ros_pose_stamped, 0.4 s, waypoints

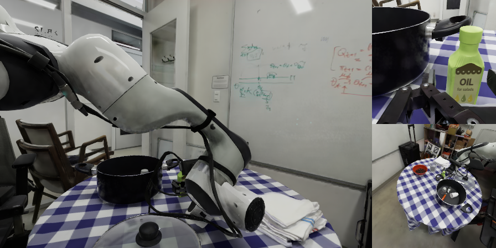R 681 23 60, 5 99 -16, 100 -5 2, 65. Camera 360 -541 338, 50 86 -10, 87 -50 3
pose: {position: {x: 0.6813, y: 0.0226, z: 0.0600}, orientation: {x: -0.549, y: -0.530, z: -0.473, w: 0.440}}
gripper: {position: 0.0650}

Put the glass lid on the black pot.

pose: {position: {x: 0.6818, y: 0.0255, z: 0.0677}, orientation: {x: -0.551, y: -0.532, z: -0.462, w: 0.447}}
gripper: {position: 0.0744}
